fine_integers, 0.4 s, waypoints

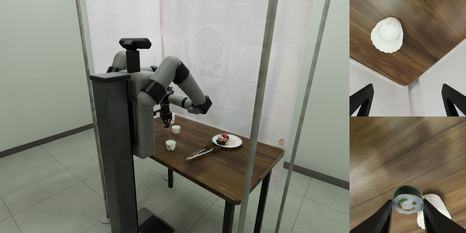R 332 120 91, 5 -7 -100, 54 84 -3, 35. L 530 308 192, 11 7 -99, -58 82 0, 78. Camera -627 -767 625, 72 61 -34, 65 -76 0
33209,12004,9069,8556,29536,-776,3458,53004,30842,19164,-9154,28697,545,7786

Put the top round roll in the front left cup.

25791,27307,10868,8086,29486,-356,2395,53007,30844,19159,-9155,28696,543,7890
